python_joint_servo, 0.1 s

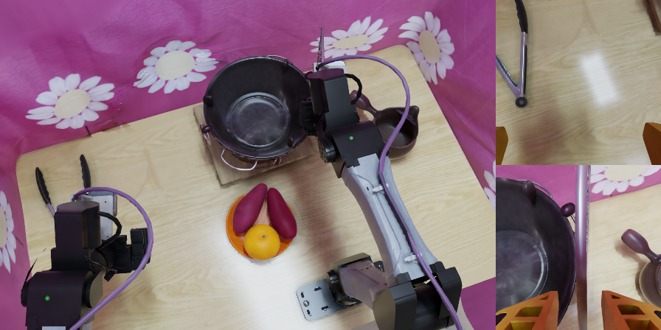R joints -1 68 63 -44 12 11, 324 -275 220, 64 -23 -74, -30 -95 3, 25. L joints -18 53 64 -72 -2 -3, 198 171 222, 48 -13 -87, -26 -97 0, 91. Camera -60 5 1078, 34 -11 -93, -32 -95 0
right.servo_j([-0.022, 1.195, 1.107, -0.771, 0.214, 0.187])
right.gripper.move(0.025)
left.servo_j([-0.314, 0.919, 1.113, -1.249, -0.027, -0.050])
left.gripper.move(0.091)

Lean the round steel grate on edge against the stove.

right.servo_j([-0.022, 1.195, 1.107, -0.771, 0.213, 0.186])
right.gripper.move(0.022)
